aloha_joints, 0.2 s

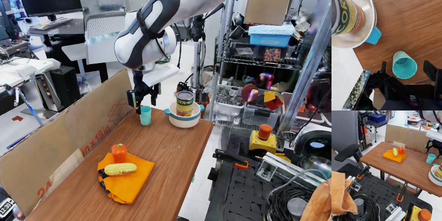R joints -3 44 -15 -92 13 134 -7, 659 -188 71, -3 0 -100, 29 96 -1, 75. Camera 290 406 531, 36 -75 -56, -90 -44 0
[-0.055, 0.761, -0.260, -1.608, 0.230, 2.334, -0.116, 0.85]

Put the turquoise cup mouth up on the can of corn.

[-0.067, 0.810, -0.246, -1.583, 0.242, 2.379, -0.124, 0.85]
